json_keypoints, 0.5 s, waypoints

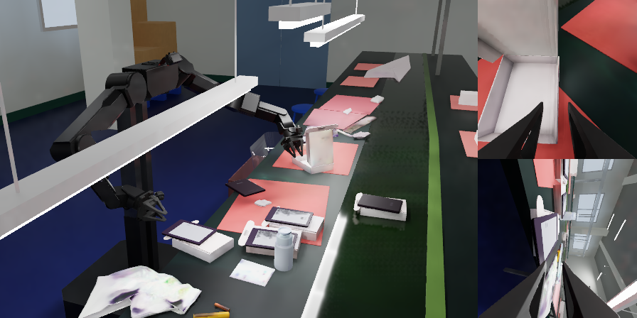R 250 -398 80, 96 -15 -23, 23 -5 97, 26. L 526 441 64, 53 -46 -71, -67 -74 -1, 39. Camera 1007 -1658 821, -33 88 -34, 94 35 0
{"right": {"points": [134.4, -380.3, 108.1, 244.6, -396.7, 58.1, 255.0, -398.9, 102.6]}, "left": {"points": [463.1, 496.5, 149.2, 506.6, 419.2, 63.2, 545.8, 462.8, 63.9]}}

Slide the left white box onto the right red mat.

{"right": {"points": [125.4, -382.7, 39.4, 243.4, -402.2, 11.9, 244.2, -402.2, 63.2]}, "left": {"points": [462.8, 497.4, 149.6, 505.9, 419.7, 63.5, 546.0, 464.4, 64.2]}}
